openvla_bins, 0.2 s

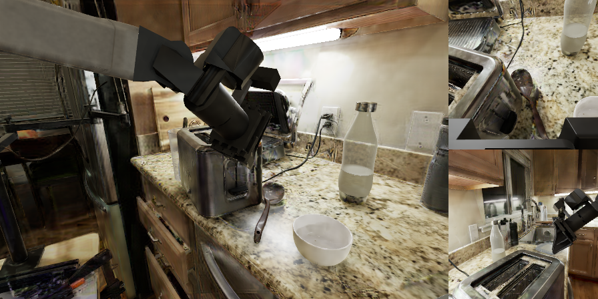R 37 26 447, 46 33 82, 76 34 -56, 32. Camera 341, -3 -95 -30

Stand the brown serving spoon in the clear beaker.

148 156 132 117 122 128 112
